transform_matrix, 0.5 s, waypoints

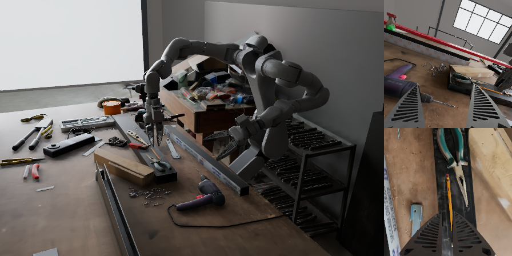R 537 -35 95, -1 6 -100, 100 -5 -1, 22. L 353 252 152, 93 -3 -37, 10 -94 32, 119. Camera 977 1679 822, -33 -88 -34, -94 35 0
right matrix: 0.055 0.998 -0.006 0.537 0.997 -0.055 0.061 -0.035 0.061 -0.009 -0.998 0.095; gripper: 0.022
left matrix: 0.359 0.101 0.928 0.353 0.333 -0.943 -0.026 0.252 0.872 0.318 -0.372 0.152; gripper: 0.119

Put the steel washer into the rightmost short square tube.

right matrix: 0.572 0.820 0.014 0.482 0.819 -0.572 0.049 -0.178 0.048 -0.017 -0.999 0.100; gripper: 0.029
